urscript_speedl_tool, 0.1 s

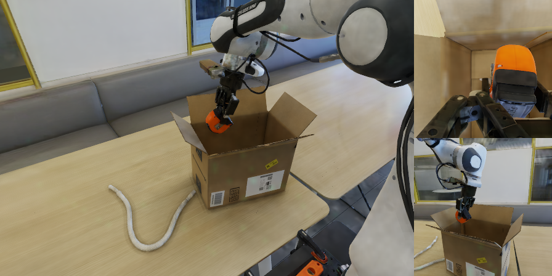R 47 455 759, -25 95 -18, -29 11 95, 48. Camera 790, 0 58 82, 100 0 0

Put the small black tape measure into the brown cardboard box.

speedl(in_tool([-0.025, 0.005, 0.077, 0.00, 0.00, 0.00]), a=5)
rq_move(232)
